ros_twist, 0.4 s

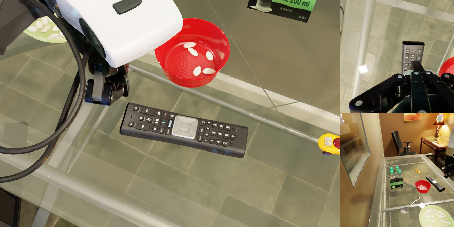R 499 -45 136, 0 1 -100, 24 97 1, 0. Camera 544 -298 553, 3 45 -89, 100 -8 0

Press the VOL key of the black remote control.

twist: {linear: {x: 0.006, y: -0.002, z: -0.062}, angular: {x: 0.00, y: 0.00, z: -0.07}}
gripper: {position: 0.000}
